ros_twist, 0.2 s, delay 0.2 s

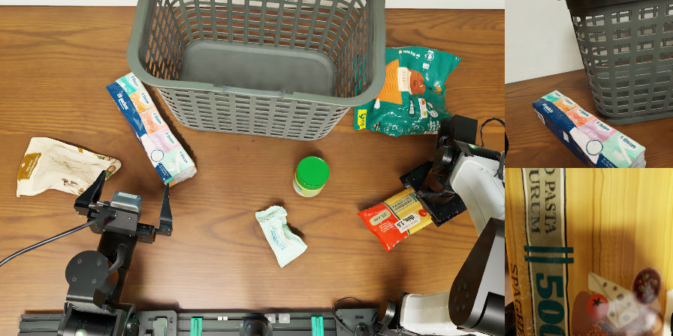R 245 -352 49, 0 -17 -98, -87 -49 8, 79. L 240 211 188, 98 -16 -10, -18 -97 -15, 107. Camera 19 32 902, 33 -3 -94, -1 -100 3

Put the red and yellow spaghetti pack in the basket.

right_twist: {linear: {x: -0.006, y: 0.001, z: -0.005}, angular: {x: 0.00, y: 0.02, z: 0.00}}
right_gripper: {position: 0.038}
left_twist: {linear: {x: 0.000, y: 0.000, z: 0.000}, angular: {x: 0.00, y: 0.00, z: 0.00}}
left_gripper: {position: 0.107}
